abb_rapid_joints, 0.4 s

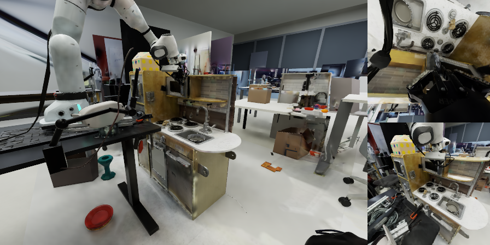R joints 3 19 -6 -120 38 162 -53, 681 -35 356, 45 14 -88, -30 96 0, 22. Camera -49 -955 404, 60 74 -29, 78 -63 0
MoveAbsJ [3.2,18.6,-5.9,-120.0,37.5,162.3,-53.1], vmax, fine, tool0;
g_MoveTo 21.7;

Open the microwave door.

MoveAbsJ [8.2,9.2,-8.4,-132.9,29.7,163.5,-44.9], vmax, fine, tool0;
g_MoveTo 4.4;
